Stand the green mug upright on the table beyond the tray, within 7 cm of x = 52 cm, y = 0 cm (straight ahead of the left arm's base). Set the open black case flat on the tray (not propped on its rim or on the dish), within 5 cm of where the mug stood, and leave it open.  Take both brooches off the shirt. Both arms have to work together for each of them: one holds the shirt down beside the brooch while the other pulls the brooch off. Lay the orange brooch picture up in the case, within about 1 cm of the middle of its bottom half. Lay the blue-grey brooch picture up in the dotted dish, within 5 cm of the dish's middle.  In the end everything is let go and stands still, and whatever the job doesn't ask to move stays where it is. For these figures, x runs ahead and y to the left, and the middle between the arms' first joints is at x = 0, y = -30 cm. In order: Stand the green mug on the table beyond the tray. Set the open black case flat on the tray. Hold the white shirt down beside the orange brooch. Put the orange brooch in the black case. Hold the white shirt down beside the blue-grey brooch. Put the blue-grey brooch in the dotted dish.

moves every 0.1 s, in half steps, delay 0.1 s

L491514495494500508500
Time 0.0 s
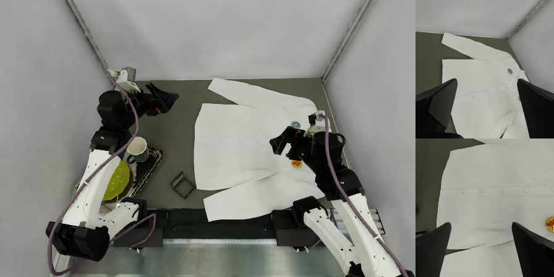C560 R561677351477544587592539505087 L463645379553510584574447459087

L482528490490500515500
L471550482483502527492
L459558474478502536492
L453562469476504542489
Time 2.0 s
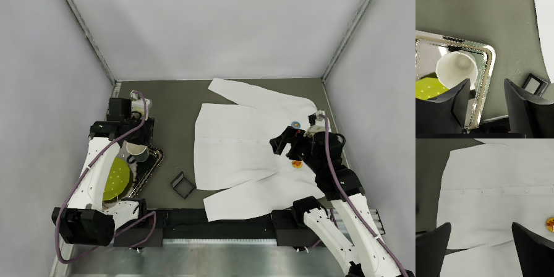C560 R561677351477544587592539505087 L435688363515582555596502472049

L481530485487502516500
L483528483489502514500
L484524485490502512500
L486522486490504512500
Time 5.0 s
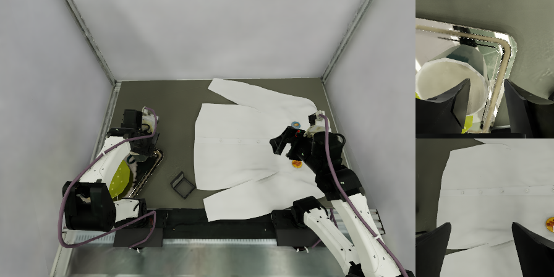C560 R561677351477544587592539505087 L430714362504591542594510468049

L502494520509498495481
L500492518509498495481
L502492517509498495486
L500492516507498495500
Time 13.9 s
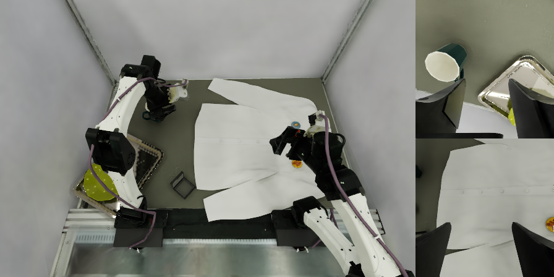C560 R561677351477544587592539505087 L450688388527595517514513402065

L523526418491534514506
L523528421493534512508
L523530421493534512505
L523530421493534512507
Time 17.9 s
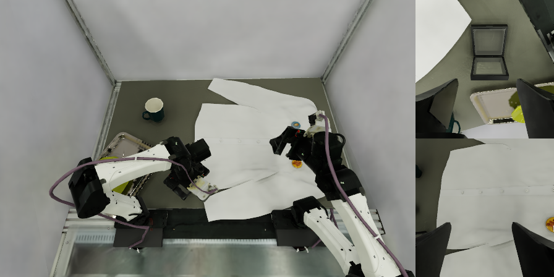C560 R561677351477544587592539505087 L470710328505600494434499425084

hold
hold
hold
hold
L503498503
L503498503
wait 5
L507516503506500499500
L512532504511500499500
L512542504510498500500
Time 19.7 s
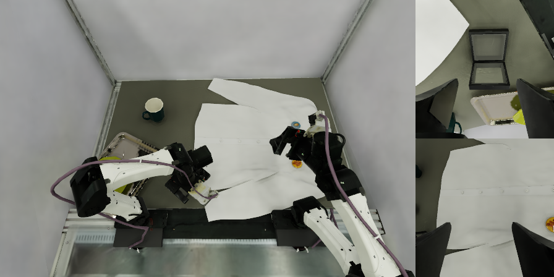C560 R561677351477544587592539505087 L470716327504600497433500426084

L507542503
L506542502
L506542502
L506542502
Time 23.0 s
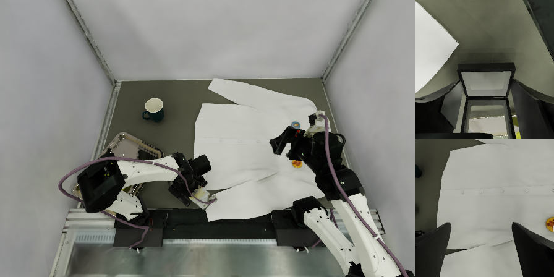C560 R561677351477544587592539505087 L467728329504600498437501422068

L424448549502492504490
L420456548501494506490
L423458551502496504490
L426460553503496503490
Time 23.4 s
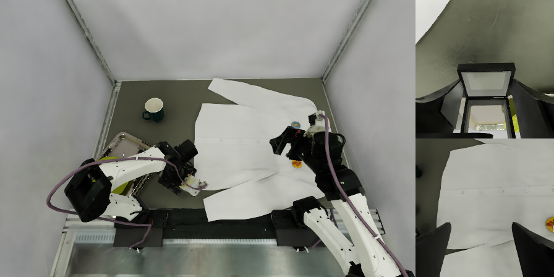C560 R561677351477544587592539505087 L455724336502600499446500416068

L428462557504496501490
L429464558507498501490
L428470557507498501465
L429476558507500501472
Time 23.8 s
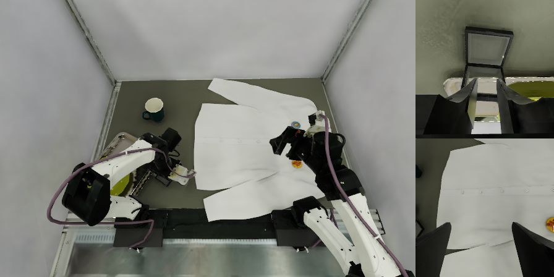C560 R561677351477544587592539505087 L443722344502600500453500412017

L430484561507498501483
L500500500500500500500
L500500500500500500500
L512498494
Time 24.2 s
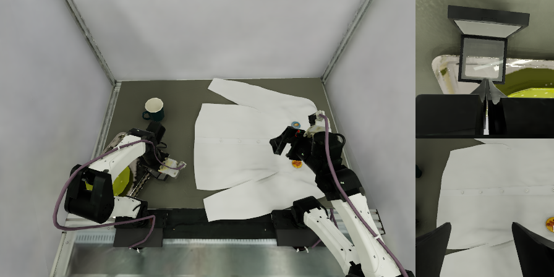C560 R561677351477544587592539505087 L438722347501600500454501411000

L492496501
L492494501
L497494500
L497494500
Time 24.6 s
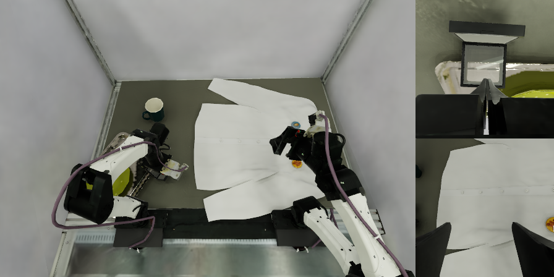C560 R561677351477544587592539505087 L437722347501600500456501410000

L505494497494500485522
L515492494489504473522
L524492489482506462540
L537488486478512454523
L543484486478514454537
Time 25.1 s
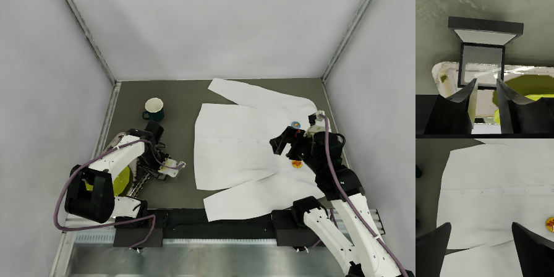C560 R561677351477544587592539505087 L437723346512599495458501409041

L546484488478514454523
L541486487482514459516
L540484486482514459523
L540482486482512459522
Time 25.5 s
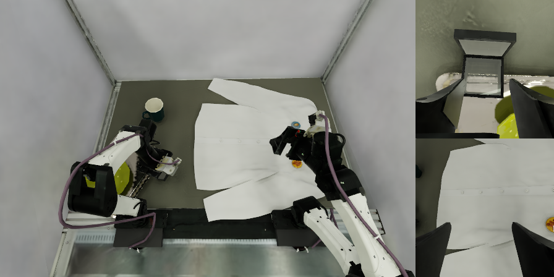C560 R561677351477544587592539505087 L440723345528595486455501411070

L537482489482512462516
L533482491487510469500
L526482493492508478500
L522482495494504485500
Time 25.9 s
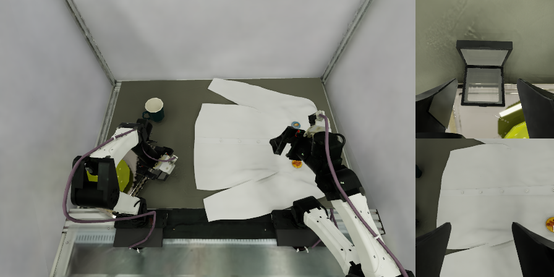C560 R561677351477544587592539505087 L443722344538590480452501412086

L518482497494504488500
L517484498496502489500
L514484499496502489500
L513488497496502492500
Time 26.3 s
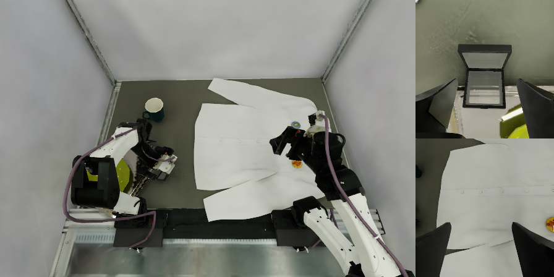C560 R561677351477544587592539505087 L444721344541589479451502413086

L508492496497500495500
L503496497
hold
hold
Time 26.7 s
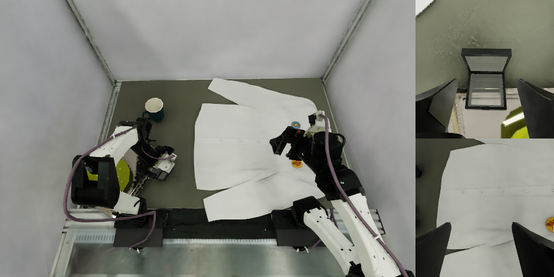C560 R561677351477544587592539505087 L445720343543587477451502413086

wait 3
L506512508503500500500
L513522513506498499500
L518530510504498498500
L523536500501500498500
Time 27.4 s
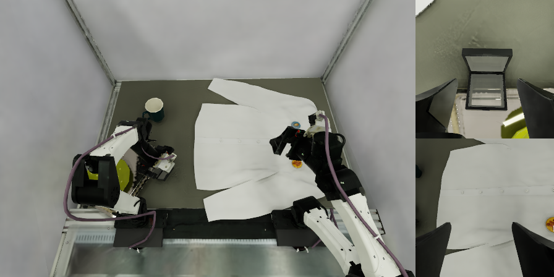C560 R561677351477544587592539505087 L445721345543588479451503413086

L522538489
L518538484
L514532489
L513530490
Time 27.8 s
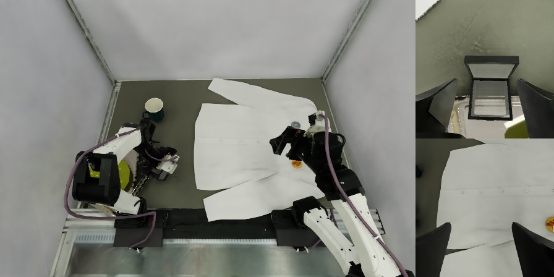C560 R561677351477544587592539505087 L448725344543587478451503413086

L513528487497500500500
L511528483
L508524484
L507520485
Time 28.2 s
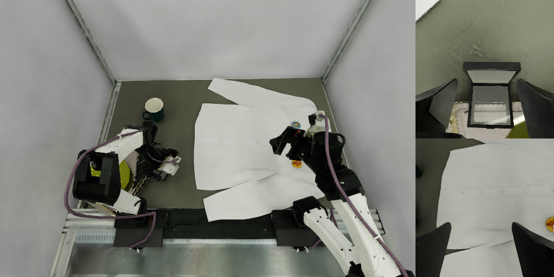C560 R561677351477544587592539505087 L449727343543587477450502413086

L506516489497498500494
L506514489497500500494
L506514489497500500495
L506512489
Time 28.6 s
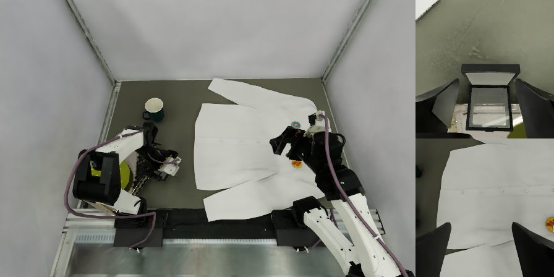C560 R561677351477544587592539505087 L449727343543587477450502413080

L505510491
L502508494
L501504498500498500460
L500502500502498501460
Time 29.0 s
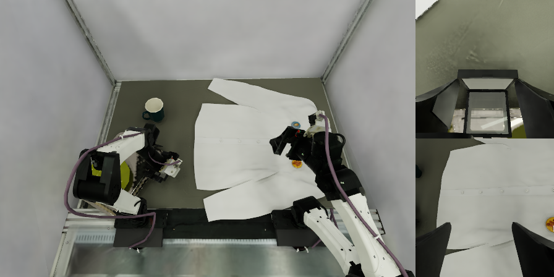C560 R561677351477544587592539505087 L449729342543587476450501413069

L500500500502500501460
L500500500502500501460
L499500502503500500460
L499500502503500500460
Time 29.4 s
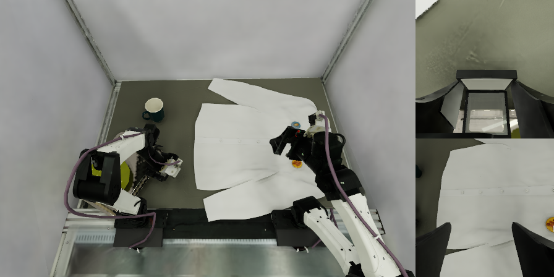C560 R561677351477544587592539505087 L450729342543587476451501413068

L499484502
L499470502
L495448503
L489426507
L479424516507498513490
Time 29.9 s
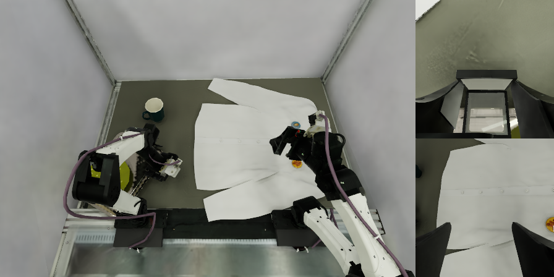C560 R561677351477544587592539505087 L449726342543587477451501413068

L472432519514498527490
L456452519518494541490
L445462523521492550490
L437468534526490554490
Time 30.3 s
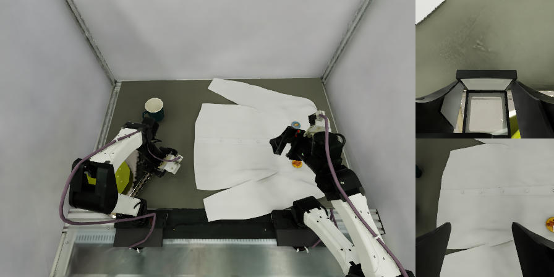C560 R561677351477544587592539505087 L447719344534593484451502413068

L430470541527488555490
L427476549530486558490
L425478558533486558490
L420492567536486557490
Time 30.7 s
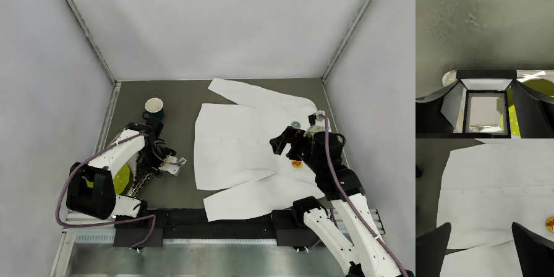C560 R561677351477544587592539505087 L440719347512599492455498411068

L415506570537486556490
L415518567533488555490
L421526557526490550490
L432520553524492543490
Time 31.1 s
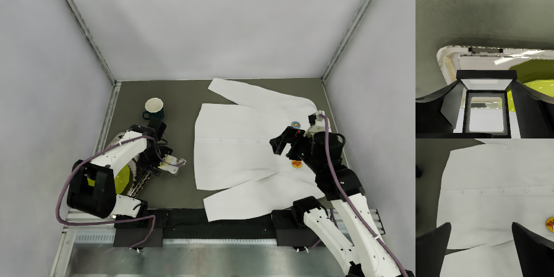C560 R561677351477544587592539505087 L431722353490599503459499409068

L448506545522494533490
L453500542520494529490
L457498537517492527490
L456502532515492525490
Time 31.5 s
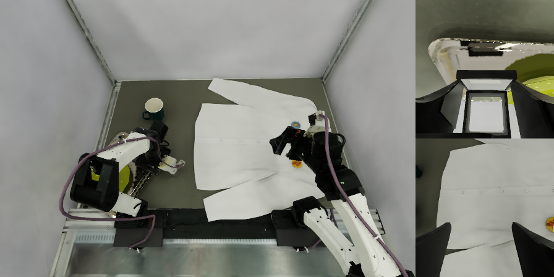C560 R561677351477544587592539505087 L427725357481598510460501409068

L457502527514492524490
L459500526512494523490
L459498526512494523490
L460498524511494522490
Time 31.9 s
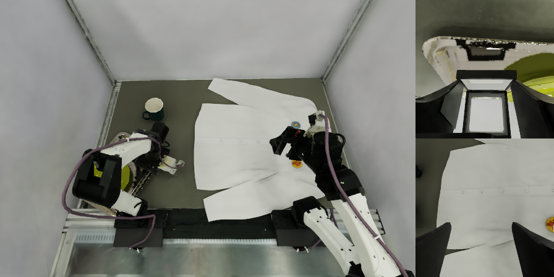C560 R561677351477544587592539505087 L425727359475596512461502408068

L461496523511494522490
L466492519509496518490
L472490516509496515490
L474488513507496513490
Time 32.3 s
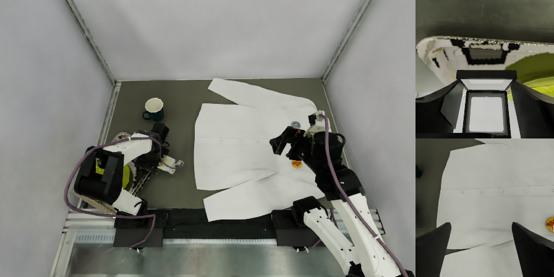C560 R561677351477544587592539505087 L423728360472595514462502408068

L474488513507496513490
L476486511506496512490
L476488511506496512490
L478488508504498511490
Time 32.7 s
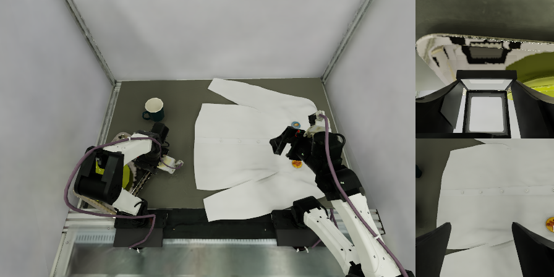C560 R561677351477544587592539505087 L422728361470594515463502407068

L485490509502498510490
L492494506502500507490
L498496506
L501496506
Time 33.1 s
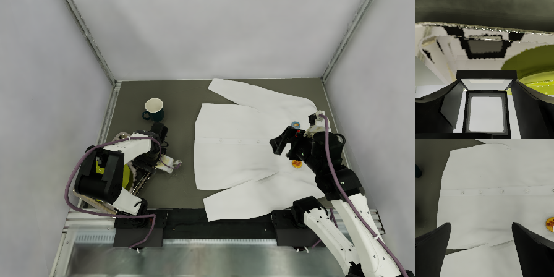C560 R561677351477544587592539505087 L419727361465593515463501407068

L503496505
L505496504
L505498504
L505498504
L505496504
L505496504
L505498504
L503498505
L505498504
L503498503
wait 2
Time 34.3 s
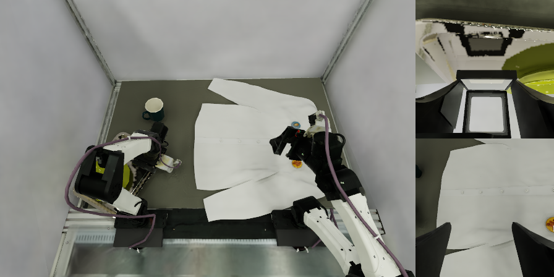C560 R561677351477544587592539505087 L419727362465592516463502407068

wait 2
L504506508503502497490
L505512517507502495490
L503522513505502494490
L498532506
L492540491494500498490
L486548476487500503490
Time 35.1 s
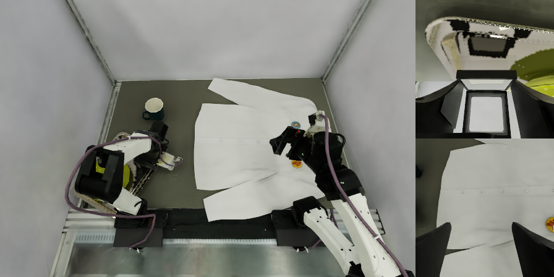C560 R561677351477544587592539505087 L421728366468592521463509408068

L487542471486500501490
L489532473487500503490
L490522477492500501519
L489520478492500501519
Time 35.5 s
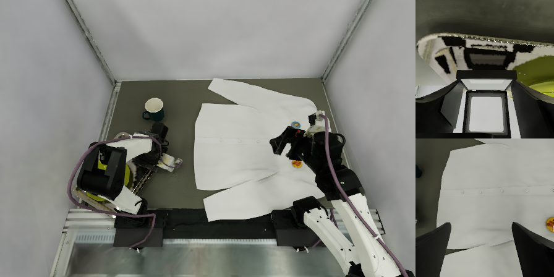C560 R561677351477544587592539505087 L420730365468593519463506407068

L489520478492500501519
L490520477492500501500
L491518480492500501500
L496512486494500501500
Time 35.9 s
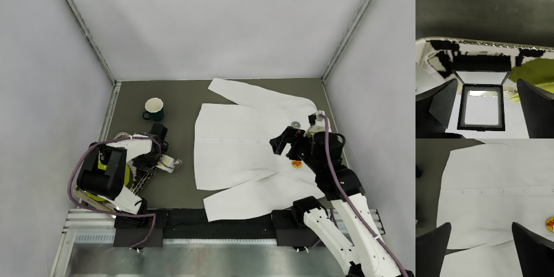C560 R561677351477544587592539505087 L419732363467593517463504407086

L498508493
L499500492
L502492491
L506482489
